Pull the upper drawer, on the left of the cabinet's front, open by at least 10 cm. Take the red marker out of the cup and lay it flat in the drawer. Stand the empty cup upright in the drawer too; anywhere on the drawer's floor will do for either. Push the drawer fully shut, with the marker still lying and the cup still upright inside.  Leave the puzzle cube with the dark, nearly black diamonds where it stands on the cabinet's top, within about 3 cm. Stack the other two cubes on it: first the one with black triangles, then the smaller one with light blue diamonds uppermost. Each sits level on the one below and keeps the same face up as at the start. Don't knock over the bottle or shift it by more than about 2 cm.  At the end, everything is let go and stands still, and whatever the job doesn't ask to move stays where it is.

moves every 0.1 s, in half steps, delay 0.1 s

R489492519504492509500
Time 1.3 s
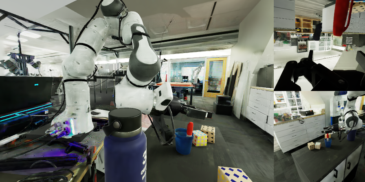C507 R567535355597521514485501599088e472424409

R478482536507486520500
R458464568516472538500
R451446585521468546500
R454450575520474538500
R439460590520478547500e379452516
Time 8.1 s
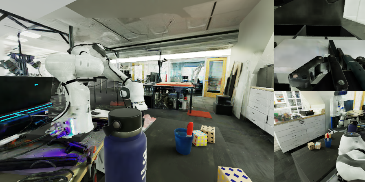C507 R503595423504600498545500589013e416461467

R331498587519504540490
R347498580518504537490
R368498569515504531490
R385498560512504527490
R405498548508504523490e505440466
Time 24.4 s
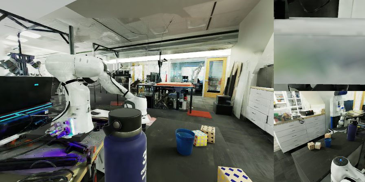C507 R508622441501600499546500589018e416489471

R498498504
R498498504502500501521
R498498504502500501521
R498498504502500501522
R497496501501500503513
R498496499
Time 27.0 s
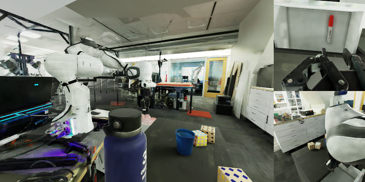C507 R516560432500600495540504591040e407454463

R567444366500486504531
R582464355500486504528
R592470354500486504519
R600470359500486504509
R605470364500484504500
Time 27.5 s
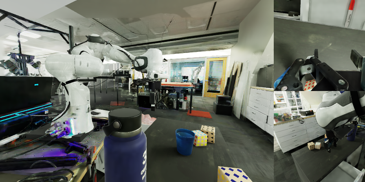C507 R528549403499600492534508594070e426450462

R605468366500484504500
R607472367501484503500e660490446
R599490381501484503500e645500443
R594506392500484504500
R568532435498486504500
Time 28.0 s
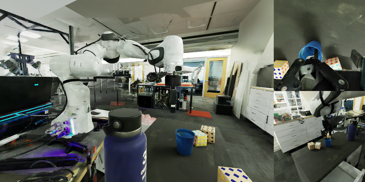C507 R544543374498599490528510596070e454448456

R549550472498488504500
R533542502499490502500
R526528514498492499500
R526514514497494496500
R526506507497494494500
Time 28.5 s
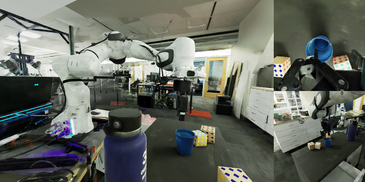C507 R548548367495599491523510597070e465450451

R524506506497496494500
R519506506498496495500
R513506505
R508504502
hold
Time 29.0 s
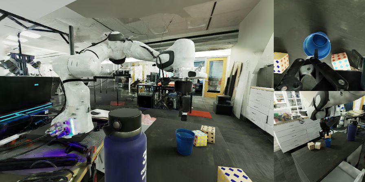C507 R551549368497599489521511597070e465450451

hold
hold
hold
hold
hold
hold
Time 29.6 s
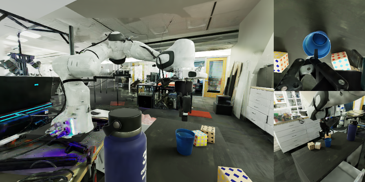C507 R551549368498599489521511597070e465451451

hold
hold
R498520495500500500472
R497538485500500500472
R497560480500500500475
R495572479499500502485
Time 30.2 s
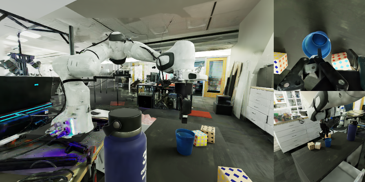C507 R552552367498599490521510597053e467451450

R498566483497500501495
R500558488
R502540492
R504526493
R506514494
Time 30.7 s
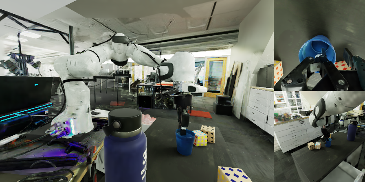C507 R550563366498600491522509597042e471454449

R507506492
R507502492497500501460
R505502491497500501460
R505502491497500501460
R504502493497500501471
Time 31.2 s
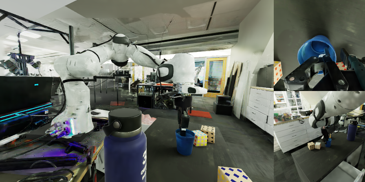C507 R551564366498600491522510597025e471455449

R503502495497500501481
R502502496497500501490
hold
hold
R497502501
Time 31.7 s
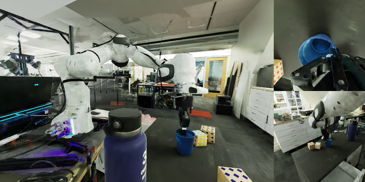C507 R552564365498599489521511597004e472456449

R495502502
R495502502
R495502502
R495502502
R495478502
R495454502500504500497
R487410511500508500497
R478372520501512503497
R441380557501514503497
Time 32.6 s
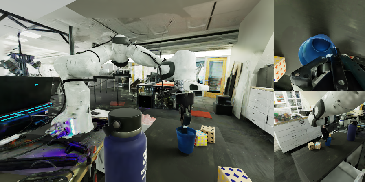C507 R552559364498599489522511597004e469455450

R405408589501516503497e366460557
R370454620503518504497e334472569
R346484630500518504497
R337498627500518504497
R336500620498518504497
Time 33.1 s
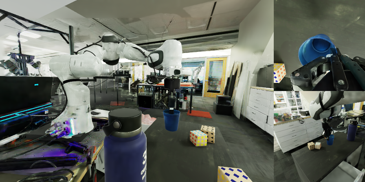C507 R540546382498600490529510595004e448451459

R339500615496518503497
R343500612497518501497
R346510610498520499497
R350518607498520499497e284552477
R378554577498520499497e340554480
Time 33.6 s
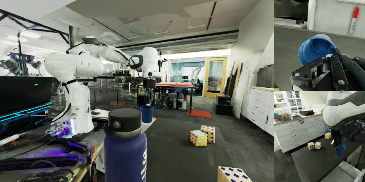C507 R514548407496599490536511593004e413454464

R406586546497520501497
R440592510496518503497
R465584485496516503497
R483550477497512501497
R490524481499510502497
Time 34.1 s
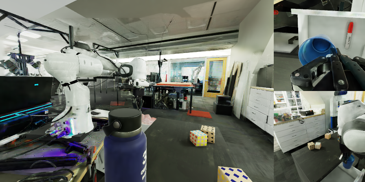C507 R501562418496599490543511590004e395462462

R492508486499508502497
R491504491
R489504494
R489504494
R489504494
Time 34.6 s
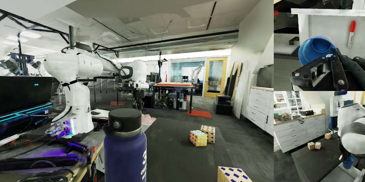C507 R501563416496599490545511589004e396463463

R489504496
R489502499
R491502500
R493500501
R495500502
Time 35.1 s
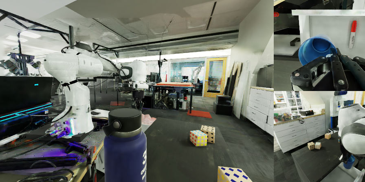C507 R501564415495599490546511588004e396462463

R496498500
hold
hold
hold
hold
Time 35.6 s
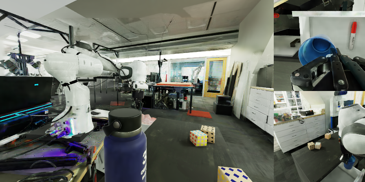C507 R500564416494599490546511588004e397461462

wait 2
R502520501
R502542501
R502590501
R504630502
R507650499
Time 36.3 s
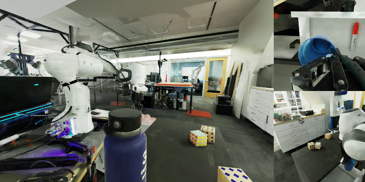C507 R499570416495599489546512588004e397463463

R513656498
R521644495
R524634493
R525618491
R524608490
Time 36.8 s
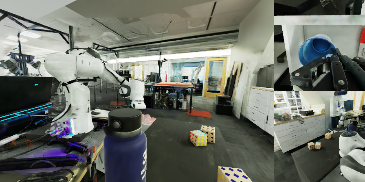C507 R497595417493599490548512587004e406472468

R522590489
R522578489e543560512
R520560488e538544510
R519548490
R516534491
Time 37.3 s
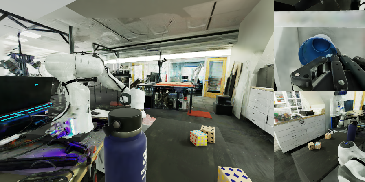C507 R498607417494599488547513587004e411481470

R516526493
R514520492
R514520492
R512520491
R512520491
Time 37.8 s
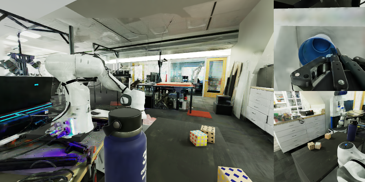C507 R499609417494599489547513587004e413482471

R510516490
R509512491
R506506497
hold
R500502504
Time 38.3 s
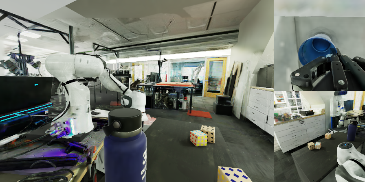C507 R500611415495599490546512588004e415484471

R500502504
R500502504500500500533
R500502504500500500533
R498502504500500500531
R497500501500500500522
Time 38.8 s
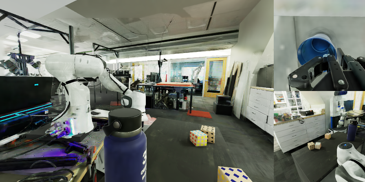C507 R500611415495599490546511588020e415484471

R497498501500500500512
R497496501
R497496501
R497496501
R497496501
R497496501
R497496501
R497496501
R497496501
R496472503
R495448502
R493398505
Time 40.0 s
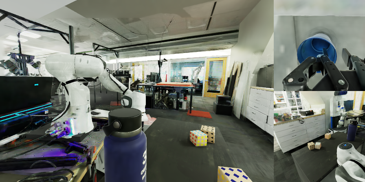C507 R501611415495599490546511588037e414483471

R484358507
R471340541507502504500
R455340573511506504500e414342444
R427378613514506503500e392352427
R406414638517506502500
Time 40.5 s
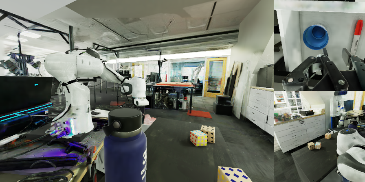C507 R503586420500599490544509589037e403470467

R391460645515506501464
R387488639512504500464
R413530600505504498466
R440562567503506495476
R474584527498506495486
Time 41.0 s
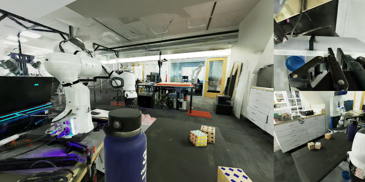C507 R486581447500600500544500590009e383457454

R503594504497506494500
R529570493496506495500
R549550486494504494500
R559528484497502494500
R559516484497502494500
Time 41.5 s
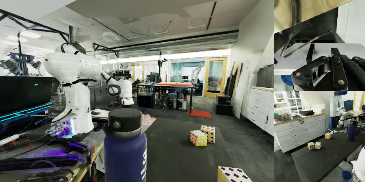C507 R484593447503600498546500589000e382463456

R554512484
R550510484497500496500e539522528
R569510474494498490500
R590508461491498484500
R618508446486498476500
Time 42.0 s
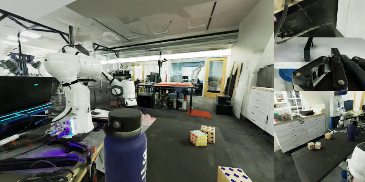C507 R490594445505600498547500589000e387467460

R639508435484500471500
R649506429482500467500
R652506426480500466500
R642506432481498469500e567586537
R632504438481498472500e567574532
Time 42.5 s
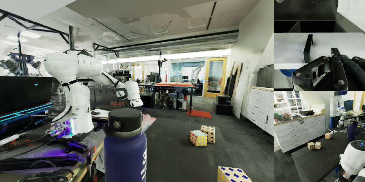C507 R508594436518598492547499588000e394476465

R608504450485498478500
R588504460490498485500
R572502469492498489500
R564502471493498492500e556516515
R556502476495498493500e554508514
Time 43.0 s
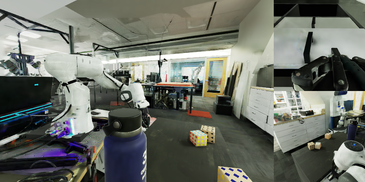C507 R521594429527595486546499589000e402483468

R550502480495500493500
R541502484497500494500
R535500487497500494500
R535498487497500494500
R535498487497500494500
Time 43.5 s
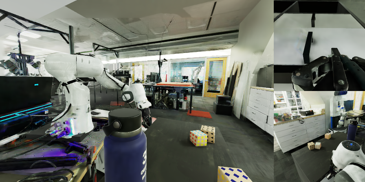C507 R524595428528595486546500589000e404483469

R535498487497500494500
R535498487497500494500
R535498487497500494500
R535498487497500494500
R499500502497500494500
R465500517497500494500
R449482522498508495500
R433464527501518498500
R438412516506536501540
R450368504511550504540e475332454
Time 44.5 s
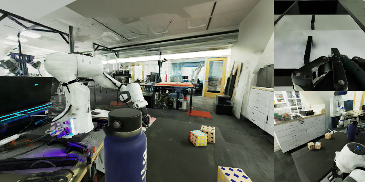C507 R519593430530594484549499587001e400479467

R466330495517560507540e490310444
R473316487523568508540
R500338466527576513540
R527364446529582514540
R572414423526582514540
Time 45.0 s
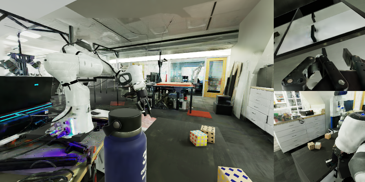C507 R519561428525595481577492563045e397458461

R612450409523578513538
R642478400518574512529
R660490401518572512520e741512523
R667494404517568511510e740520499
R666496409517566511500
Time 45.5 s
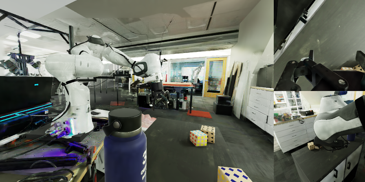C507 R539551410514598486597489520087e425451463

R664498410514566512500
R664500410512566511500
R663498407512566511500
R664500405509566512500
R649516411509566512500e671570400
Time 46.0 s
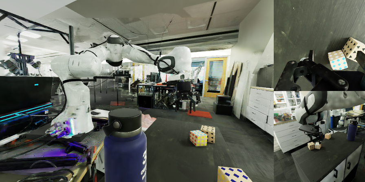C507 R569549392507600495597492478088e462455454

R637534418508564514500
R593554444507552513500
R558568470505540512500
R529554493502526508500
R516532504499516506500
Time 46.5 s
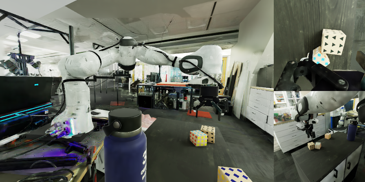C507 R587555379502600500585498448088e485463440

R512512507500510504500
R511500506501506503500
R507496504503506504500
R504496500503506504500
R505496498
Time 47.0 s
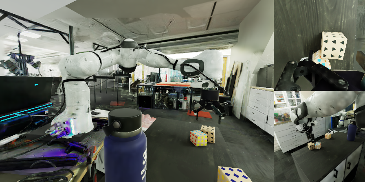C507 R588559381501600500583499445088e486466439

R506496494
R504498493
R501500494
hold
hold
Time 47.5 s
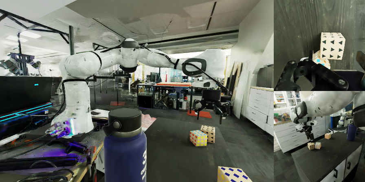C507 R589558380500600501582501443088e487466438

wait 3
R497498501
R497498501
R496498503
R496518503500502500500
R497538501
R497558501500506500500
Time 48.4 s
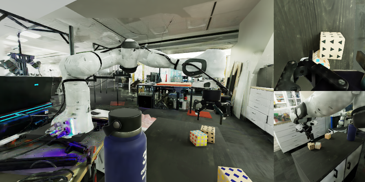C507 R589559380499600500582500443088e488467438

R500574500501508498500
R504574497500508496500
R510568494500508496500
R511550492501506494500
R515534494501504494500
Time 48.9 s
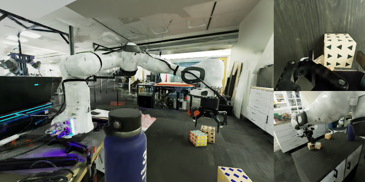C507 R587569380497600499580502440088e488472439

R518520496502502492500
R519512499502502492500
R519508499504502493500
R518508501504502493500
R518508501503502495460
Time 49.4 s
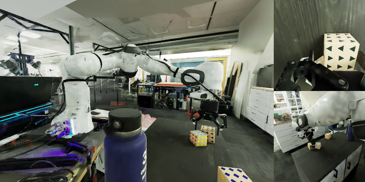C507 R587572380497600499579501439088e489474439

R518508501503502495460
R513508501503500495460
R511504501502500496460
R505500503504500497460
R503498504503500499460
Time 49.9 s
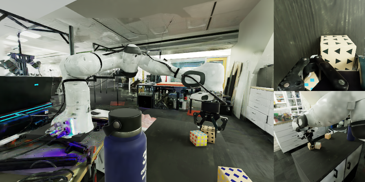C507 R589573379499600499579500439058e489474438

R500498504503500499460
R500498504503500499460
R498498504
R498498504
R496498503
